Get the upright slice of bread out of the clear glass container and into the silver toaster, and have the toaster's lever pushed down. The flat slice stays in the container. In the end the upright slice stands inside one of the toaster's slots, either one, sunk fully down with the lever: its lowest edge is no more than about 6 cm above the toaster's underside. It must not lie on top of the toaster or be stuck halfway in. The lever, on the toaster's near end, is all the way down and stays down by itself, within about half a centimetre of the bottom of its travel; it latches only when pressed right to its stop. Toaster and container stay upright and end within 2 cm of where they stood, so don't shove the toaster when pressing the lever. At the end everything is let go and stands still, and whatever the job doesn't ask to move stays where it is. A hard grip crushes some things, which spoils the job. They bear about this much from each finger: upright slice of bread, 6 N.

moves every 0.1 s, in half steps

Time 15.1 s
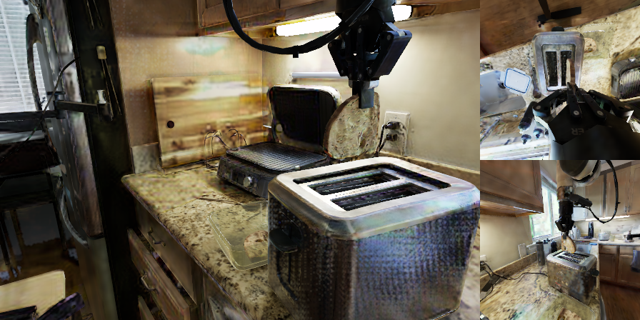C517 R544515357507600502467500594008e431427307

R512576493502492499500
R513594499502492499500
R514596504502494499500
R515574506
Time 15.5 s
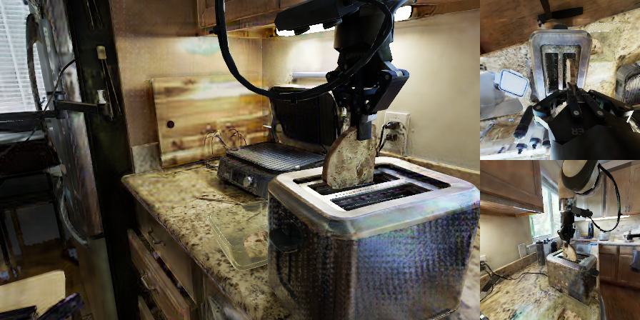C517 R544527356507600502465500594008e433428308

R515562506
R515552506
R515546506
R515534506
